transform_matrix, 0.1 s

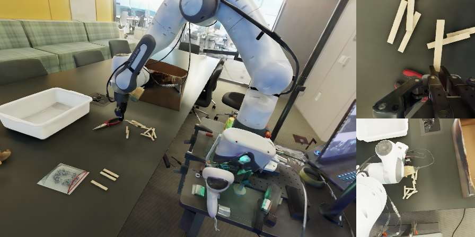R 624 -14 58, 0 1 -100, -31 95 1, 9. Camera 89 662 599, 25 -82 -51, -91 -38 16
matrix: -0.950 -0.312 -0.004 0.624 -0.312 0.950 0.009 -0.014 0.001 0.010 -1.000 0.058; gripper: 0.009

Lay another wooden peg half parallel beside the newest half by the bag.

matrix: -0.963 -0.271 -0.003 0.601 -0.271 0.963 0.001 0.030 0.002 0.001 -1.000 0.072; gripper: 0.000
